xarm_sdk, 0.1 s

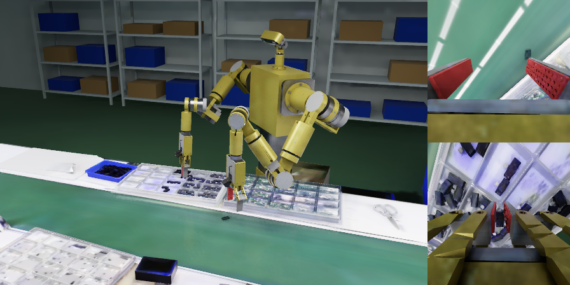R 479 -29 62, 8 8 -99, 0 -100 -8, 13. L 408 429 113, 0 -1 -100, -1 -100 1, 83. Camera 958 1672 870, -33 -88 -34, -94 35 0
right.set_servo_cartesian([478.9, -28.7, 62.0, -175.2, -4.8, -0.6])
right.set_gripper_position(134)
left.set_servo_cartesian([407.8, 429.4, 112.5, 179.5, 0.0, -0.4])
left.set_gripper_position(850)

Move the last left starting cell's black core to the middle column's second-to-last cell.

right.set_servo_cartesian([534.0, -21.9, 60.7, -174.4, -8.9, 4.3])
right.set_gripper_position(103)
left.set_servo_cartesian([407.7, 429.3, 112.5, 179.5, 0.1, -0.5])
